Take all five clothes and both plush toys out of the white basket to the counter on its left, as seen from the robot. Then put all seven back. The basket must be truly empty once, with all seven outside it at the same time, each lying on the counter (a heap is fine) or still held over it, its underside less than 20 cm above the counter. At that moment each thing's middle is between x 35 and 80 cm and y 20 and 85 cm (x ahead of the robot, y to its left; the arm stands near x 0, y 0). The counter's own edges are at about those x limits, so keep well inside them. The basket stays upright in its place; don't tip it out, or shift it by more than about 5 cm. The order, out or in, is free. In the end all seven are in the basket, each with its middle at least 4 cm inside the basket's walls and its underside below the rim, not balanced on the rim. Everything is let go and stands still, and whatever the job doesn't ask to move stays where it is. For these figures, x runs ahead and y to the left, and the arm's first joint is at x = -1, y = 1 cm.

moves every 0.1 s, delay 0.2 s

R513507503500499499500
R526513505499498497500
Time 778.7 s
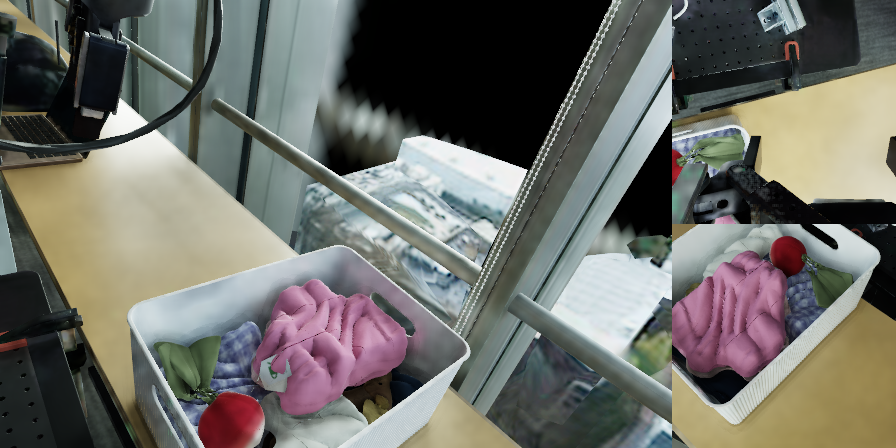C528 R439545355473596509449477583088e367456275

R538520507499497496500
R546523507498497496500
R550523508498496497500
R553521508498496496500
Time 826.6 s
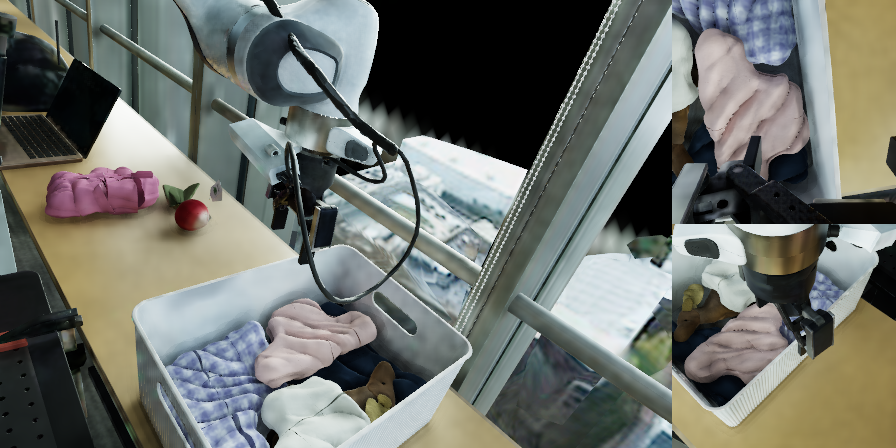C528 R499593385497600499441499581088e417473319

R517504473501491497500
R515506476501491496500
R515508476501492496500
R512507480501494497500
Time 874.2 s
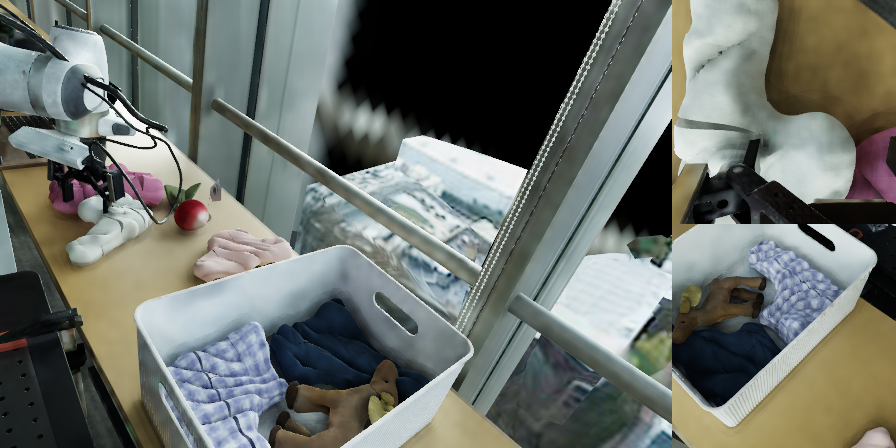C528 R390631441500600500402500521088e395490351

hold
hold
hold
hold
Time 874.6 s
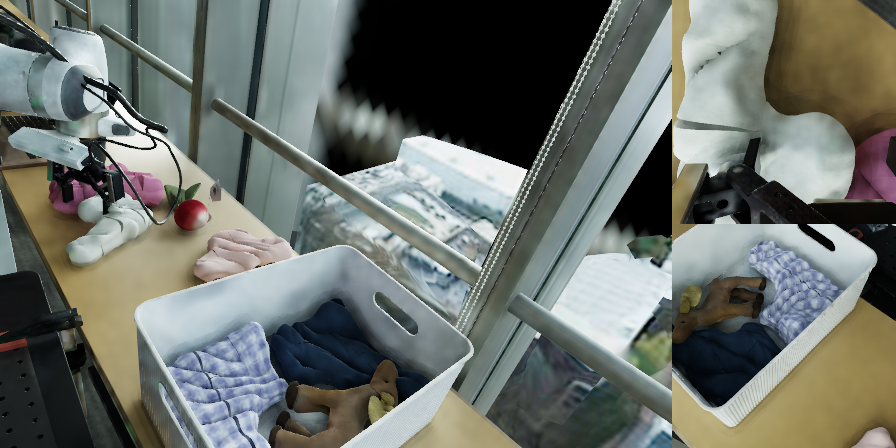C528 R390631441500600501402500521088e395490351

hold
hold
hold
hold
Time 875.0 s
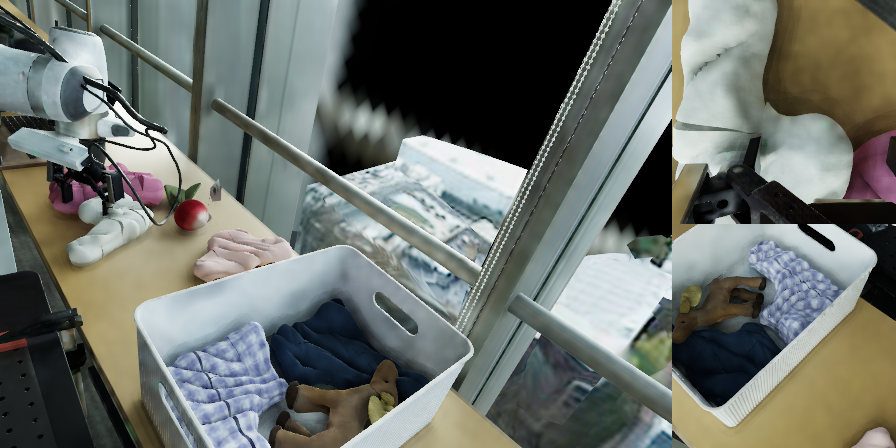C528 R390631440500600501402500521088e395490351

hold
hold
hold
hold
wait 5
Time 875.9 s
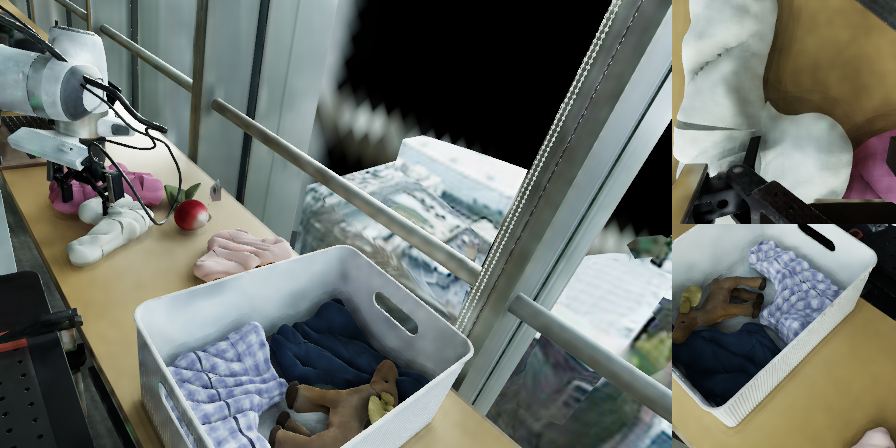C528 R390631440500600501402500521088e395490351

hold
hold
hold
hold
hold
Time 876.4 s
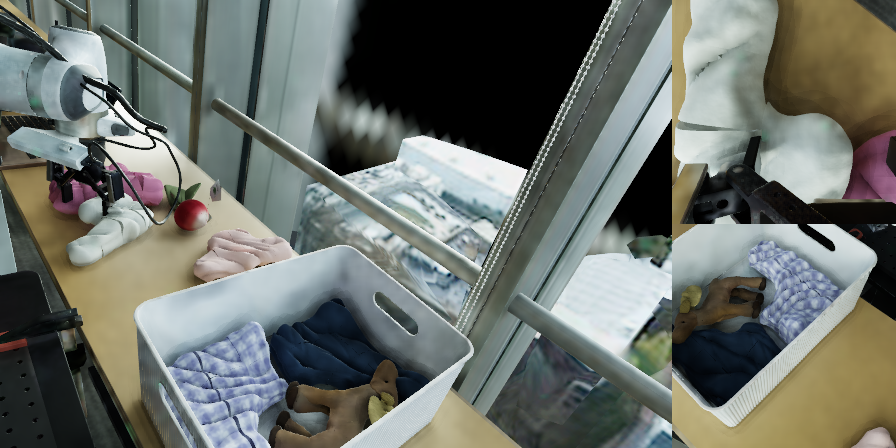C528 R390631440500600501402500521088e395489350

R503477497
R507454494500501500500
R514435485499502500500
R519425475498504501500
R522425466498505502500
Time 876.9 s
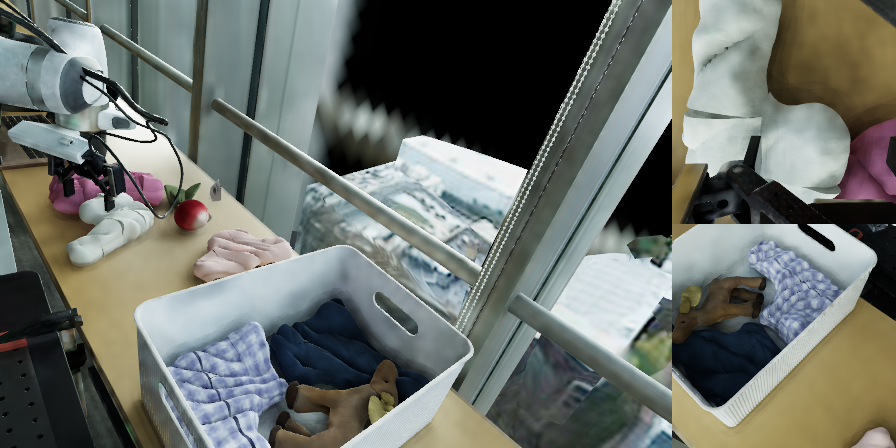C528 R393623441502600502402501521088e394484346

R524431460498504503500
R523445457497504503500
R522457458497503504500
R521470459498503504500
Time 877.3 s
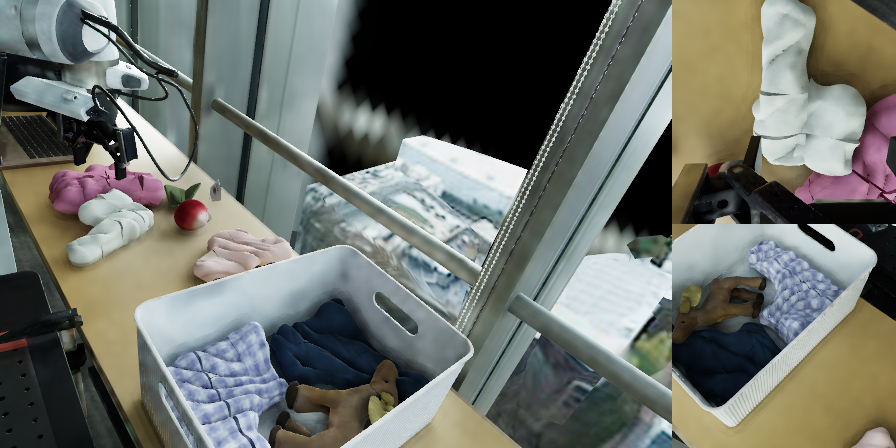C528 R403602434503600502404502528088e394473334

R521479461498503504500
R522486462498504504500
R523490462498504504500
R525493463499504504500
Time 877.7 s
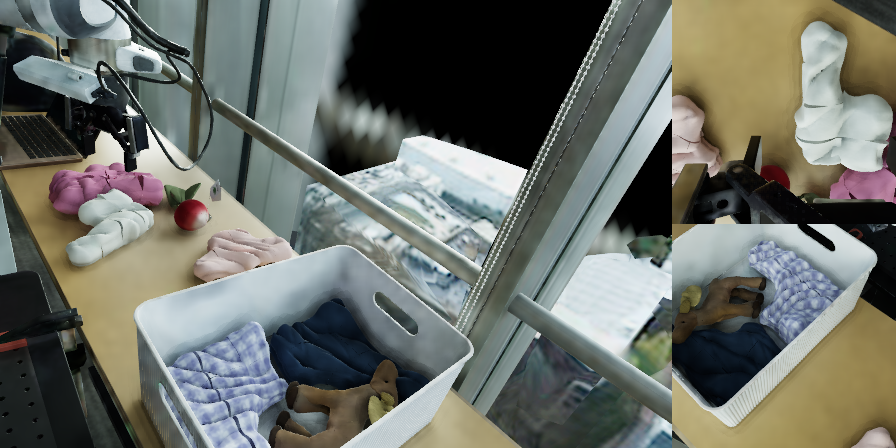C528 R412594424503600502406503533088e393466324

R526495463499504504500
R527496464500504503500
R528497466500504503500
R528498468501504503500
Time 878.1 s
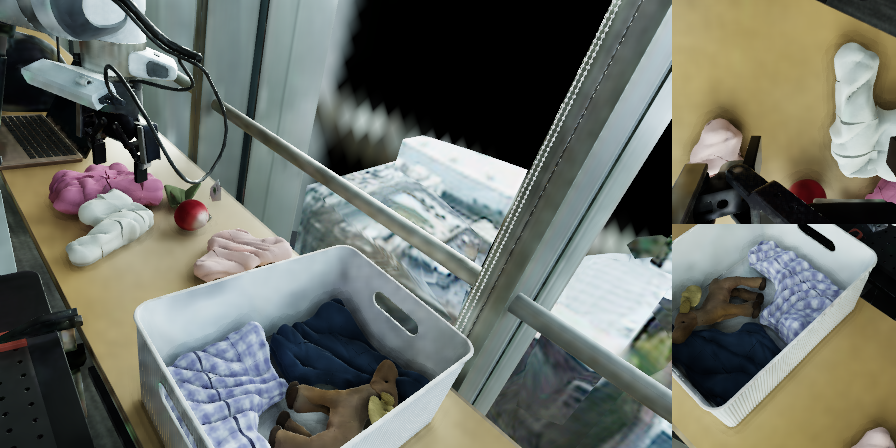C528 R422593413503600500408503539088e393463318

R528498469502504503500
R528498470502504503500
R528498470502504503500
R528498471502504502500
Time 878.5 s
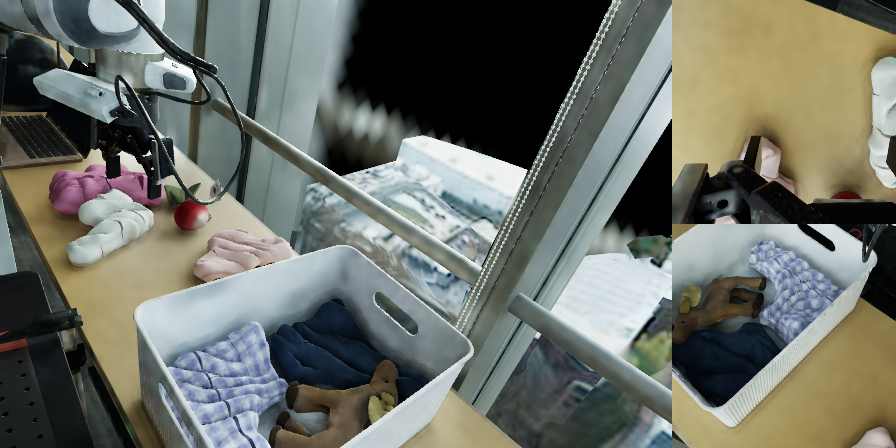C528 R432593403502600499411503545088e393461313

R529498471502504502500
R529499471503504502500
R529499472503504503500
R530499472503504502500
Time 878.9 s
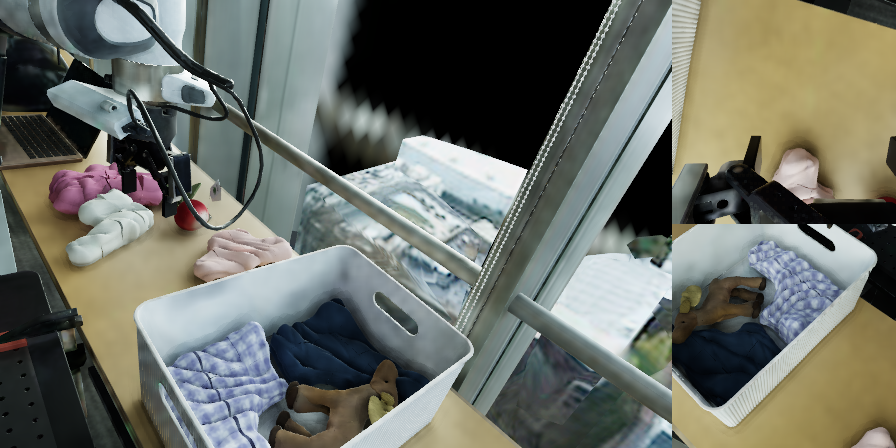C528 R442593393502600498414503551088e394460309

R530498472502504502500
R530499472502504502500
R530499473503504502500
R530499473503503502500
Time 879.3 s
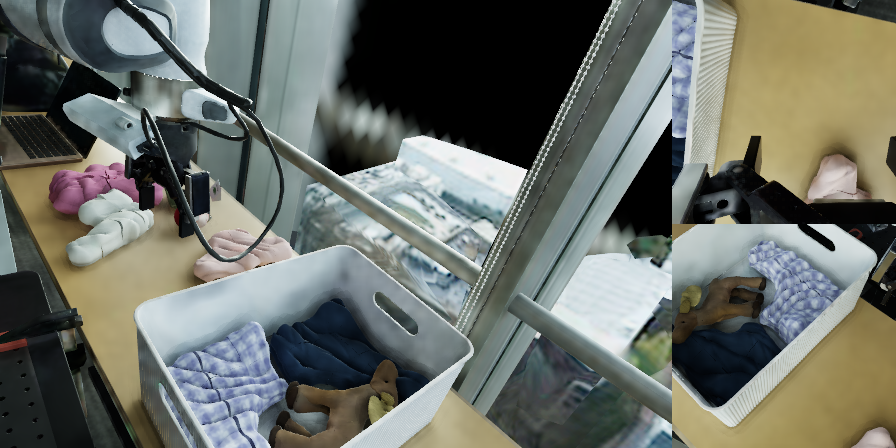C528 R453593383502600498417503556088e395459306

R531499473503503502500
R531499473503504502500
R532499473503504502500
R532499474503504502500
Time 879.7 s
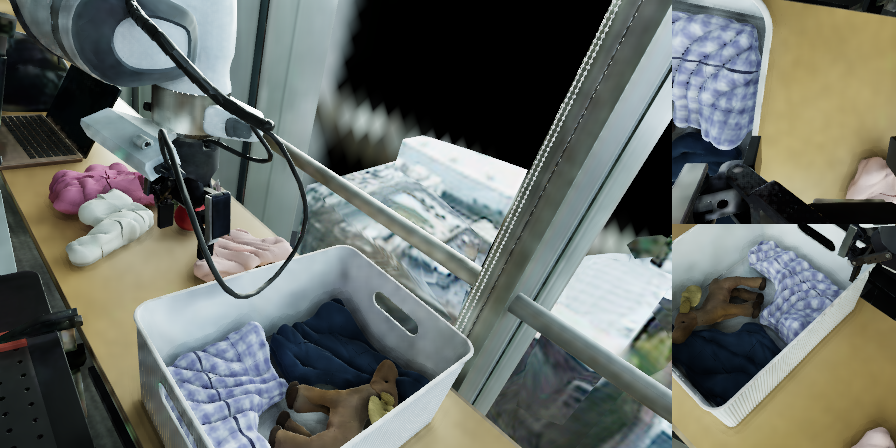C528 R463593374502600498421502561088e396459304

R533499474503504501500
R533500475503504501500
R534501476502504501500
R535505476502504502500
